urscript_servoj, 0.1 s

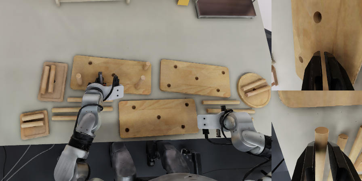R joints -56 -74 66 -42 -4 67 65, 223 -201 36, 13 -9 -99, 99 5 13, 15. L joints -26 55 -21 1 27 18 -44, 369 225 26, 69 -9 -72, -73 -6 -68, 4. Camera 146 204 704, 26 -15 -95, 0 -99 16
servoj([-0.9769, -1.2955, 1.1476, -0.7351, -0.0682, 1.1672, 1.1270]) # right
rq_move(209) # right
servoj([-0.4554, 0.9649, -0.3747, 0.0092, 0.4628, 0.3140, -0.7684]) # left
rq_move(243) # left

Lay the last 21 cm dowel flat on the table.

servoj([-0.9708, -1.3042, 1.1466, -0.7199, -0.0747, 1.1736, 1.1141]) # right
rq_move(255) # right
servoj([-0.4500, 0.9620, -0.3793, 0.0039, 0.4671, 0.3253, -0.7706]) # left
rq_move(241) # left
